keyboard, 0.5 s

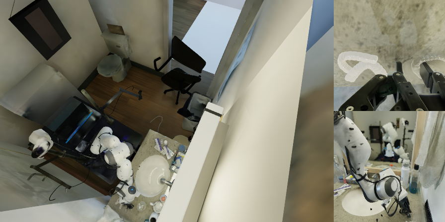R -390 1763 -154, -29 86 -41, 83 2 -55, 33. Camera 1782, 0 90 44, 100 0 0

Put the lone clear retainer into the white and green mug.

> f6
